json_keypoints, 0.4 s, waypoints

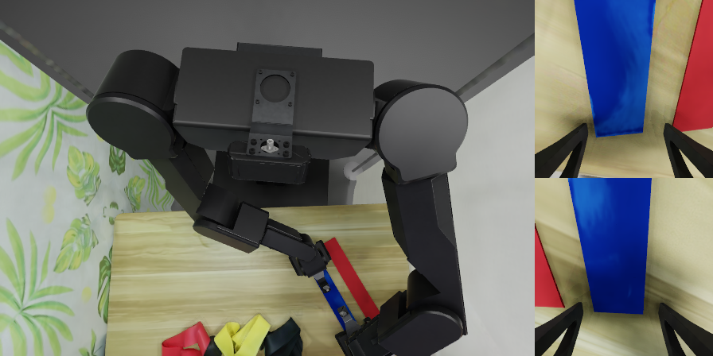R 351 148 16, -7 6 -100, 52 -85 -9, 73. L 568 306 20, -6 10 -99, -55 82 12, 73. Base. Camera 293 5 1028, -19 -2 -98, -8 100 0
{"right": {"points": [359.5, 140.7, 135.3, 327.0, 187.4, 20.0, 375.5, 109.0, 11.7]}, "left": {"points": [574.8, 293.1, 139.2, 541.9, 343.9, 25.6, 593.3, 267.2, 14.5]}, "base": [0.0, 0.0, 0.000]}

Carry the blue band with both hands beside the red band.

{"right": {"points": [353.3, 140.4, 175.4, 317.6, 187.7, 60.9, 366.4, 108.0, 51.4]}, "left": {"points": [575.8, 296.1, 184.0, 542.6, 348.3, 70.9, 594.8, 270.7, 59.1]}, "base": [0.0, 0.0, -0.001]}
